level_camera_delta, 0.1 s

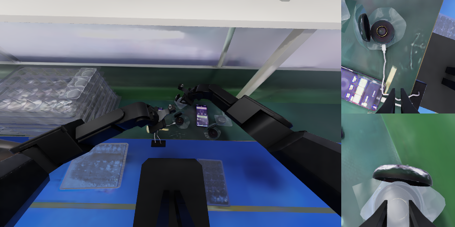R 85 535 407, -53 82 23, 39 -1 92, 23. L -28 437 189, 43 89 16, 32 1 -95, 6. Base. Camera 569, 1 87 49, 100 -1 0

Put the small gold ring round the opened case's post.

R499501501500500501496 L500500500500500500501 B500500500
